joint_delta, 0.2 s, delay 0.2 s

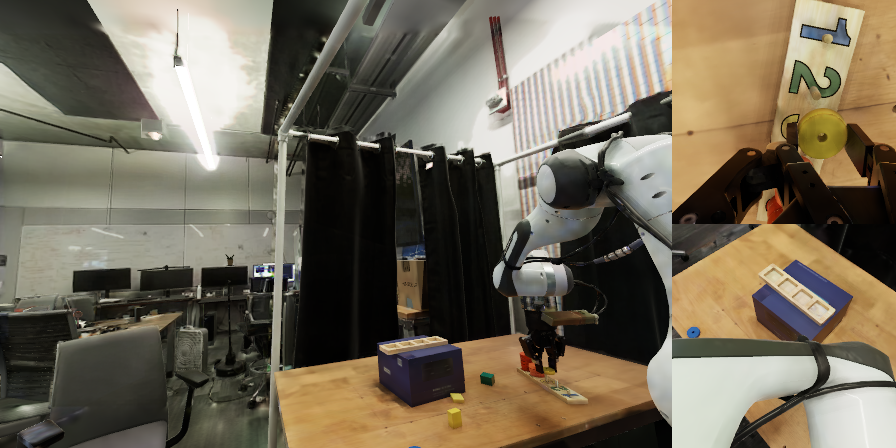R joints -28 17 -12 -116 6 133 -27, 462 -377 55, 0 1 -100, 29 96 1, 36. Camera -67 520 395, 90 -41 14, -41 -91 -4

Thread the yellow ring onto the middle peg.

R502509497524497485519464
